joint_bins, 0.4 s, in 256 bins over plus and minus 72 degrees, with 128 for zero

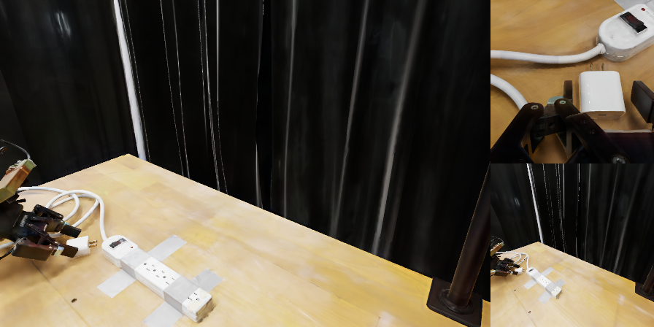R joints 41 28 -3 -141 -101 133 -14, 439 175 30, 67 -40 -63, -51 -86 0, 61. Camera 275 -424 451, 71 56 -43, 62 -78 0

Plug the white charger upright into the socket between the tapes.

128 129 128 128 128 128 129 180
